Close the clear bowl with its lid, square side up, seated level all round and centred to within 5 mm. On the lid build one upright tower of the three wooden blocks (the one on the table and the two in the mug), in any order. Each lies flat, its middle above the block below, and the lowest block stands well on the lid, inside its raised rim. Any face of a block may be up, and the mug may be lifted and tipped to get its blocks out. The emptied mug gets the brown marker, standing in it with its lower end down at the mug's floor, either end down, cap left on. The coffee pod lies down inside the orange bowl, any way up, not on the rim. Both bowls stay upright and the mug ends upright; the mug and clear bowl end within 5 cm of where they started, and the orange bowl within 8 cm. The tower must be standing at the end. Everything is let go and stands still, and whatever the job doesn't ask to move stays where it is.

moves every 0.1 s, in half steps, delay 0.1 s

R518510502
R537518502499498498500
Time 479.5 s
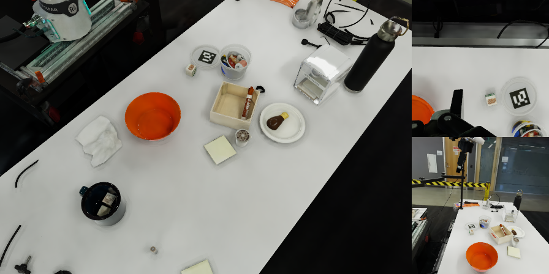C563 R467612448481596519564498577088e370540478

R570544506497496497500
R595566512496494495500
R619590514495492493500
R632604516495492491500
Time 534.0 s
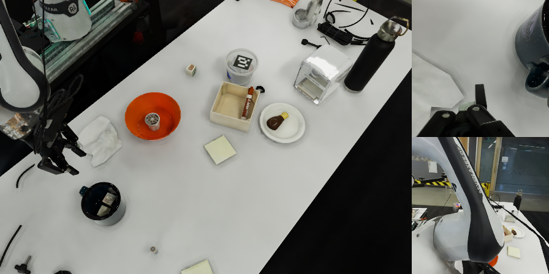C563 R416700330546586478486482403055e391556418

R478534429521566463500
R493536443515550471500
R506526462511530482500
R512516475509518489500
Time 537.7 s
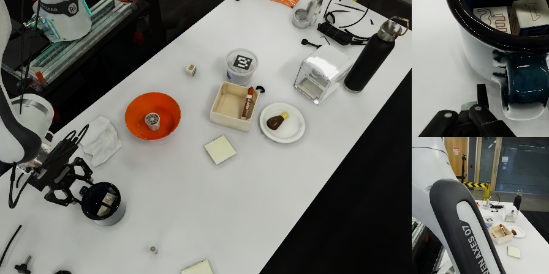C563 R421719315555578470452501412047e391575401

R499502498501500502460
R497500499500500500469
R498500501500500500475
R498500501500500500475
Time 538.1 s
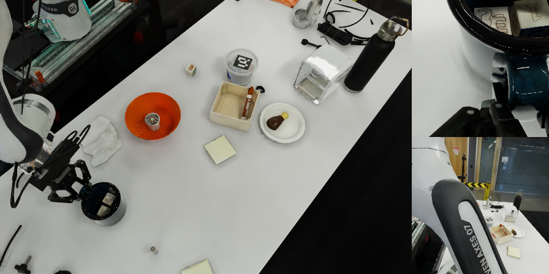C563 R421719315554579470452500412026e391575401

R498500501500500500475
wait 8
R500478500505492509490
R501456502508484518490
R504432501512474530490
R513410500515468537490
R532406495513458549490
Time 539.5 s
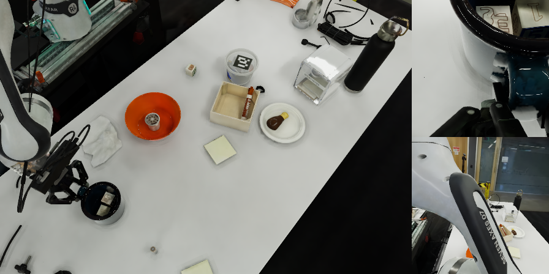C563 R420717314549585478461499408026e394574402

R548408492510450554490
R558416490510444558490
R557424489510442560490
R552430484508440561490
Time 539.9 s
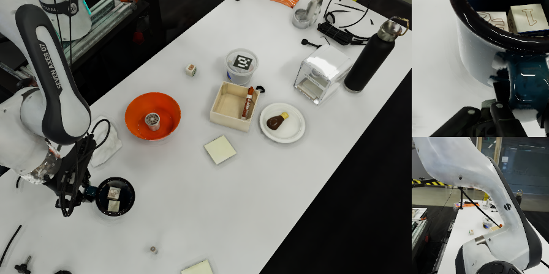C563 R426707312526596492490495401025e406570408

R545434478505440564490
R552448473494442563490
R562460472484442565490
R576470474475442564490
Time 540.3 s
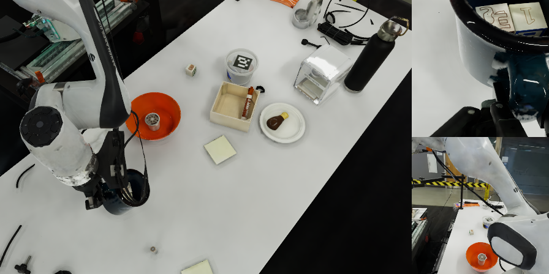C563 R436700311497600495525496403025e418572413

R581472476473440562490
R584470473468440562490
R582466469466438560490
R572462477453450565490
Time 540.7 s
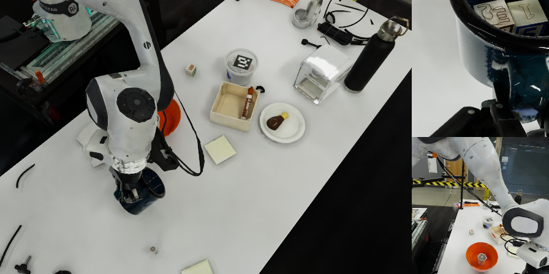C563 R451698310471593478557498418025e433578421

R566460488439460568490
R562458502427470572490
R561458513419474572490
R552456522412484575490
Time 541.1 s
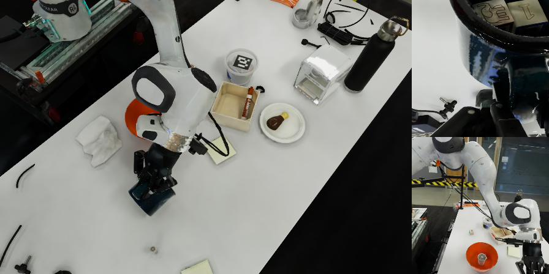C563 R463697312452570447574501433025e449588436

R539450527406492577490
R532452519412496569490
R529464511420496562490
R517472494438496547490
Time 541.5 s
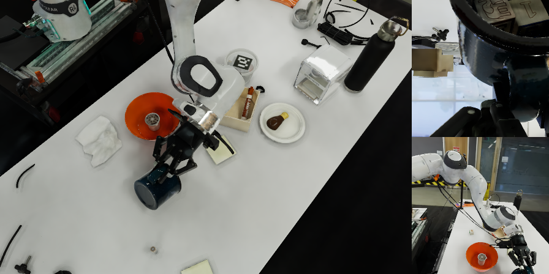C563 R470694321438527426577502436025e462610456

R509476482454498533490
R500476475470498519490e496554476
R495476474481500511490e497520472
R492474477487502505490
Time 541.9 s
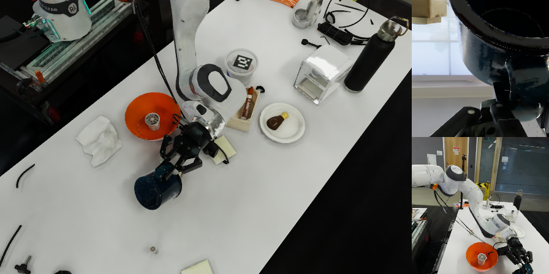C563 R473694322438501421579502438025e463627461

R492474482490504501490
R491474486492504501490
R492474488492504503490
R490474491494504502490
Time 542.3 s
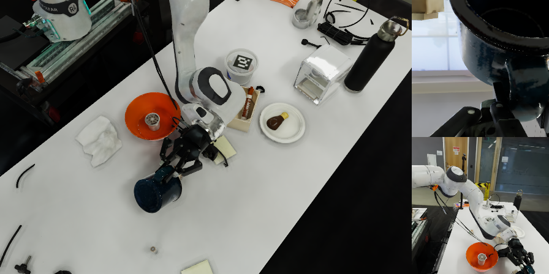C563 R473694321439499421579501439025e463628459

R494476494
R497480499
R499486504
R500494506
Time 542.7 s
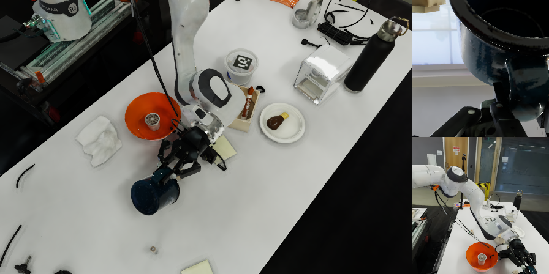C563 R472691319438496422578500438025e463627457

R500500506
R497502503
R494502502
R494500500
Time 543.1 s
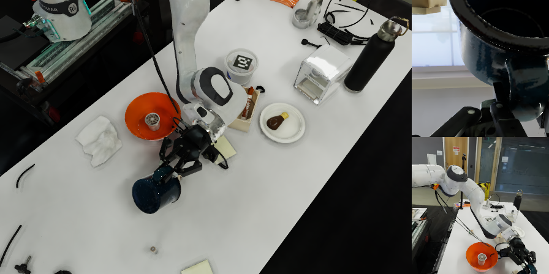C563 R473691320437497422578500437025e463626457

R496500499
hold
hold
hold
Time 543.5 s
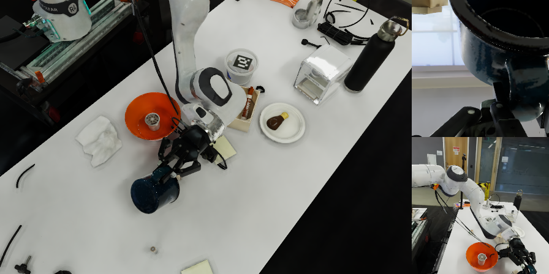C563 R472691320437497422578500437025e463625457

hold
R491488486512500492490
R478478472523500481490
R456462447544500463490
R437446429561502451490
R418456433569516438490
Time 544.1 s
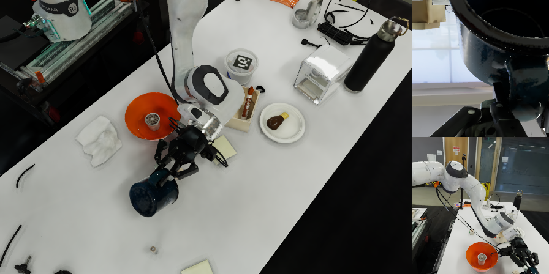C563 R470689315438510422578500438025e462617455

R406474450573528428490
R410496468573536424490
R425512479570536421490
R440516491560538418490
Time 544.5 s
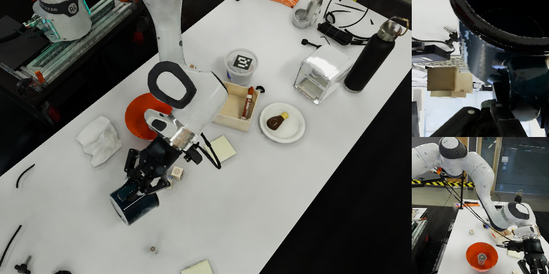C563 R452684305437552442568500426025e453592439

R446514497552542418490
R448514509541548418490
R447512518533556419490
R448512527528560421490
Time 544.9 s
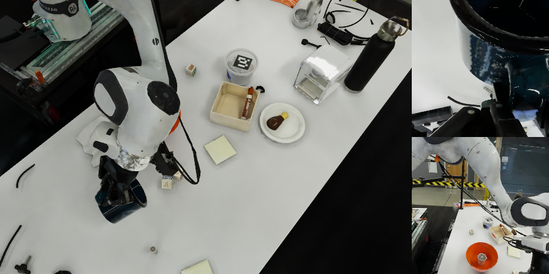C563 R439687304454584473547498412025e435578424

R445512532526562421490
R452516532521562419490
R457520530514562419490
R475532526501560417490
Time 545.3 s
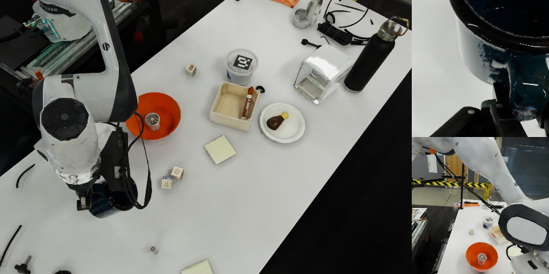C563 R427691308483598496516498401025e421571416

R488542519489558419490
R495552517483560421490
R493554517479560422490
R486552513480562424490
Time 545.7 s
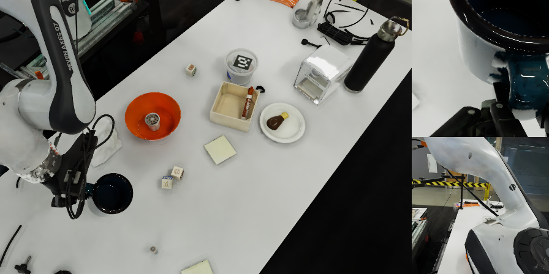C563 R424700312522597494486497401025e407567412

R475550509480564429490
R471550502483554445490
R472554493487542462490
R480560486493528479490
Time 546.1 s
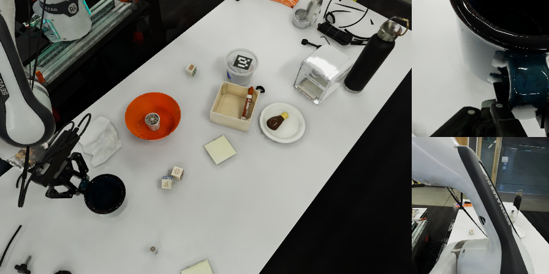C563 R423708316551583478461499408025e396568407

R492564484496520489490
R500556481498514494490
R502548474498514494490
R496532470497514497490
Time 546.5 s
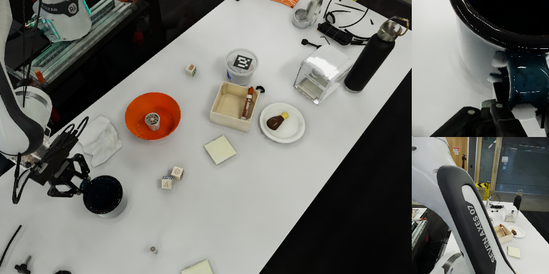C563 R422716318554580475457500410025e393572403

R491520467497514497490
R488514470497514497490
R486514473499514498490
R487514475499514498490
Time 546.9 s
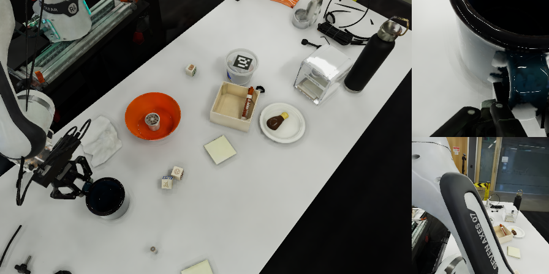C563 R423717317555580474457500410025e393573402

R485514476499514498490
R486514479499514498490
R488512485499510498490
R492512494
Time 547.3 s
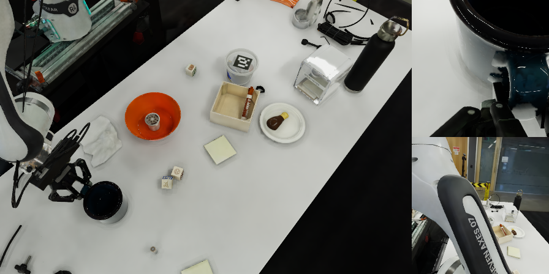C563 R422718315555579471453500412025e393574401

R496510499
R498510505
R498508507
R498508507
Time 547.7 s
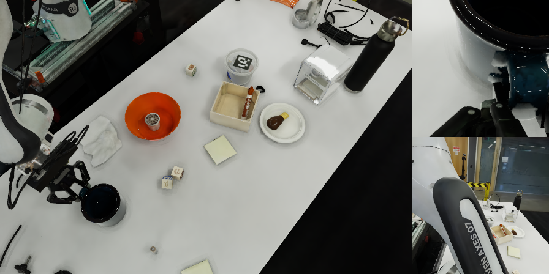C563 R421718313555578470452500413025e392575401

R498508507
R498508507
R498508507
R498508507
R498508507
R498508507
R498508507501500502525
R498508507501500502525
R498508507503500501525
R503502503500500500517
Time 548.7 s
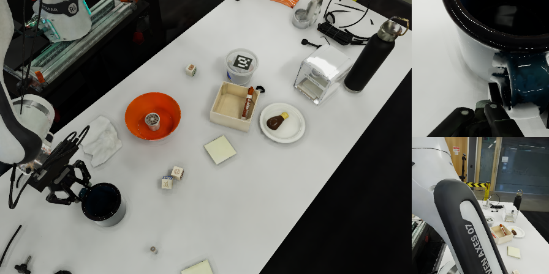C563 R421720314554579470451500413038e392576401

R505488496500498500508
R506482492
R506480492
R503484497
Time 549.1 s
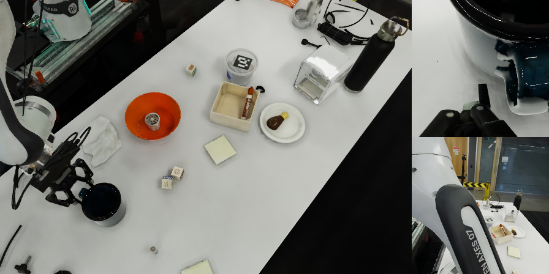C563 R421721315554579470451500413051e392576400

R502488499
R499492503
R498498505
R498500507
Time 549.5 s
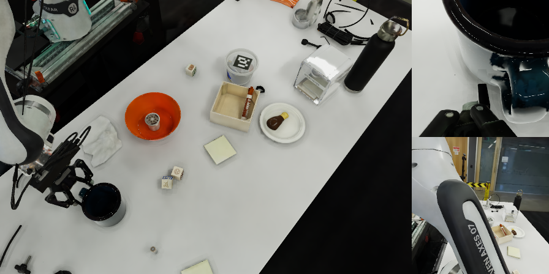C563 R421719313554579470452499412051e392576401

R487482513
R479462518
R468434524
R464412530499498498500
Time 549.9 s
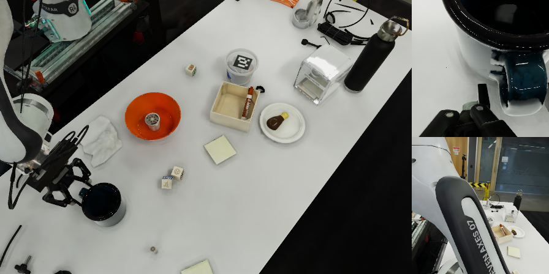C563 R419717314553580470452499412051e392574402

R494394551494478506500
R527386571489460517500
R578398598481430530500
R616416616474408541500
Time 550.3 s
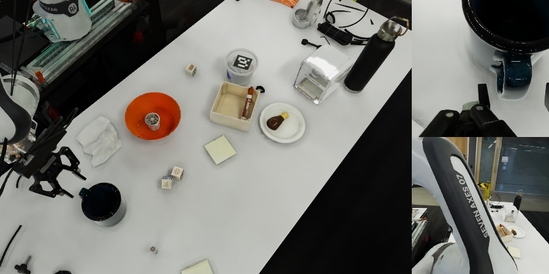C563 R418704319552581474463493407051e392564410

R629442622468390549494
R626462619467380552494
R613476607466374550494
R600486594467370545500
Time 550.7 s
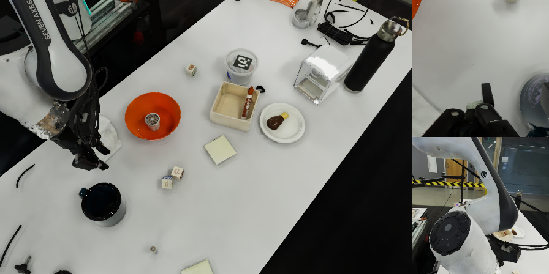C563 R439694335541590489520479404045e400555423

R590492583469368540500
R586496576471366538500
R584498570474366534500
R585498568475364532500
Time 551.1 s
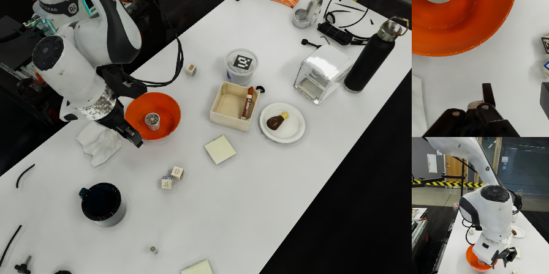C563 R456693349525597497579478443044e406552430

R587500567478362529494
R588500565480360528494
R589500560480360528493
R594502556480360528500
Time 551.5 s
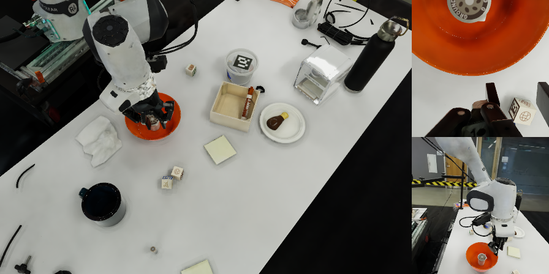C563 R470693361510599496599490510037e412552434

R597506555481360526500
R601510554481360526500
R606516554480360528500
R609520553478360529500
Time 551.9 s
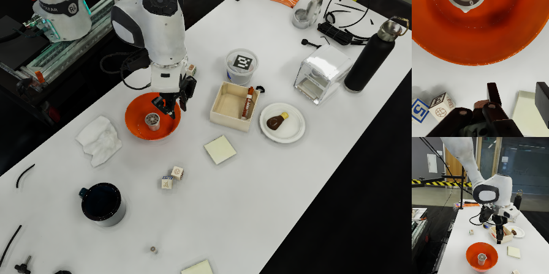C563 R484692371502599488569507572035e416552438

R618524554476360527495
R625526556476360527495
R634528557474360528500
R642532561472362529500
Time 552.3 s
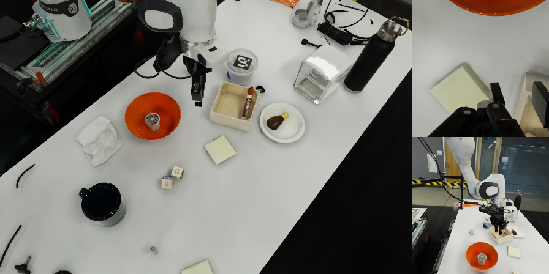C563 R500693382501597475504525597030e423555441

R654538565467366528500
R664546570467368528500
R654552561471388527500e587576500
R644558550476408523500
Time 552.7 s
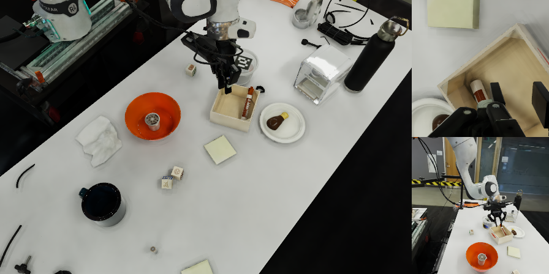C563 R520696395509592462440536572030e432560445

R610558523483436519500
R580556504488456515500
R552542491493474509500
R534528488496484506500
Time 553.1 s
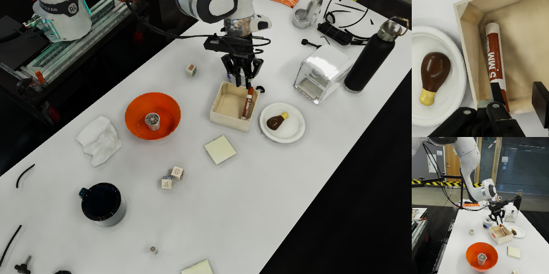C563 R534703401515589458419535546030e440567445

R523516488498490505500
R518510492497492503500
R516508492499494503500
R514510493499494503500
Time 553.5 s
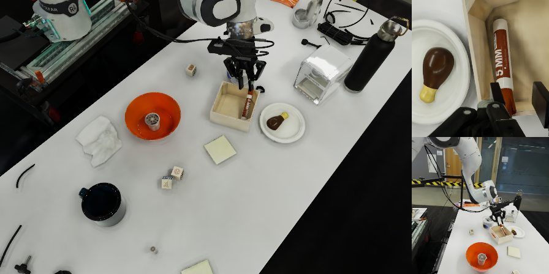C563 R536704401516589457417535543030e442570445

R513510494
R509510495
R503506497
hold
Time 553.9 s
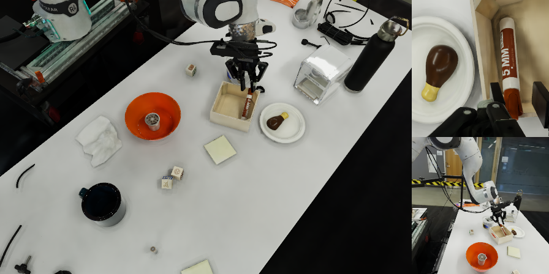C563 R538705400516589457416535541030e443571444

hold
hold
R499498503
R497498503
R497498503
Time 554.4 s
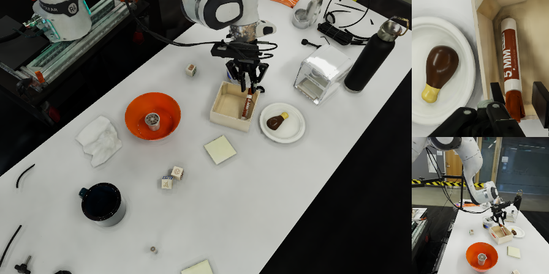C563 R538706399516589457415535540030e443572444

R497498503
R497498503
R496498501
R496498501
R498508501501504502500
R499520498
R502528495
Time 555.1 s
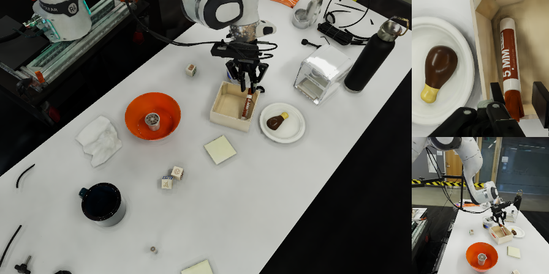C563 R538706399515589457416534541030e443572444

R507538489
R511542483
R514544480
R516542480
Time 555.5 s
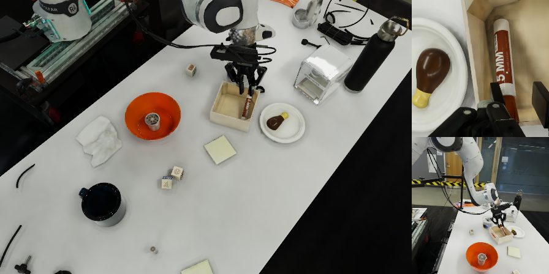C563 R537709399514589457415533542030e445574443

R519540481
R518530485
R517520488
R516512490
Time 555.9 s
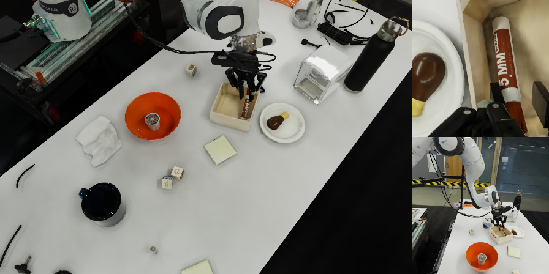C563 R537714397512590458415532543030e446577442

R514508491
R513508494
R508506497
R504504501497500499470
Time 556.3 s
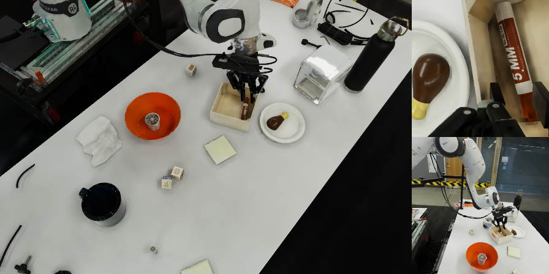C563 R538715396514590458416533543030e447579441

R503500503497500499470
R503498503497502499473
R501498502499502498484
R497498499500502500494
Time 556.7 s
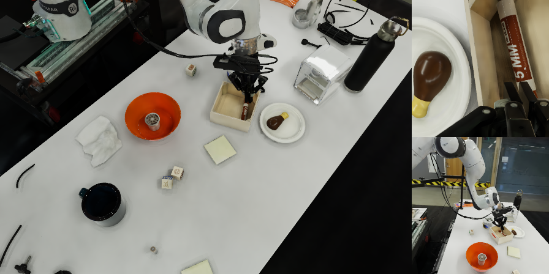C563 R539715396514589457416534542003e448579442

R497498497
R497498497
hold
hold
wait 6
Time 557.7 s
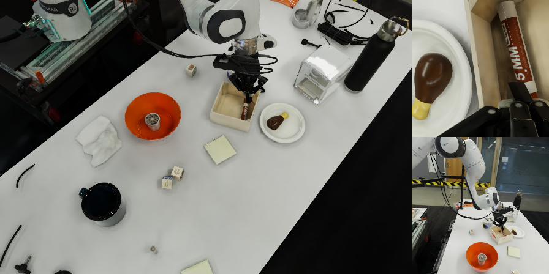C563 R539715396514589457416534542000e448579442

R499500504
R499500504
hold
hold
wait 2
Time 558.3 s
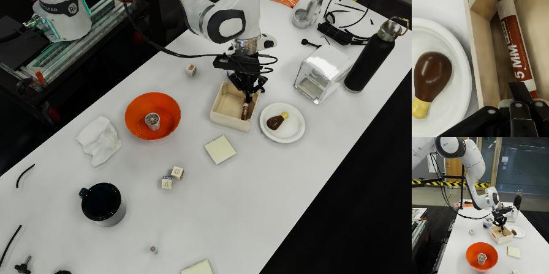C563 R539715396514589457416534542000e448579442

hold
R491500499500488500514
R483502500500476500513
R475504500500462500524
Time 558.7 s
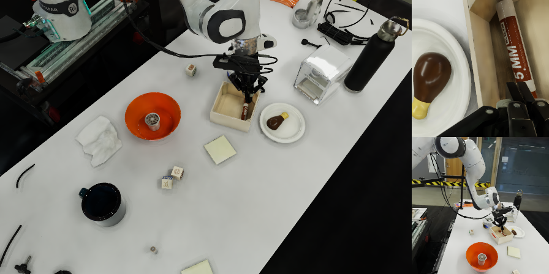C563 R539715396515589457415534541008e448579441

R466506501500452500515
R470510498500462500514
R475512496500474500505
R489516498500484500500
